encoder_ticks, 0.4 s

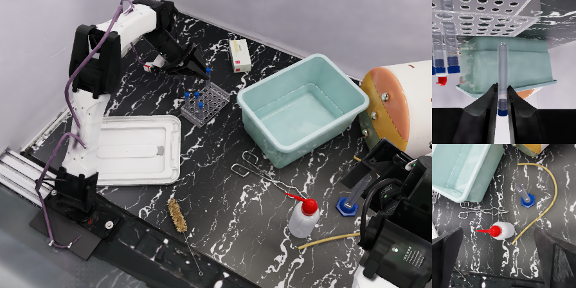R joints -3 51 75 -57 -12 16, 237 -270 330, 84 16 -53, -2 -95 -31, 89. L joints 8 133 113 -70 42 -87, 464 229 110, 11 -67 -73, 99 9 6, 11. Camera -191 -185 975, 46 27 -85, 50 -87 0
2016,2632,2904,1400,1912,2228,89,2143,3564,3332,1256,2529,1062,11

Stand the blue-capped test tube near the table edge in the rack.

2016,2632,2904,1400,1912,2228,89,2144,3577,3353,1229,2562,1044,0
